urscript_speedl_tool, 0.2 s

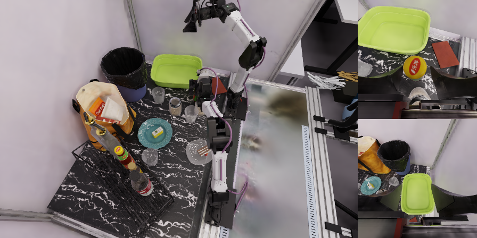R 36 568 952, -96 26 10, 11 1 99, 86. L 121 854 746, -8 37 93, 100 0 9, 83. Camera 972, 0 86 52, 100 0 0

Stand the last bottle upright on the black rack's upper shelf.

speedl(in_tool([0.000, 0.000, 0.000, 0.00, 0.00, 0.00]), a=5) # right
rq_move(0) # right
speedl(in_tool([-0.006, 0.000, 0.001, 0.00, -0.02, 0.02]), a=5) # left
rq_move(126) # left
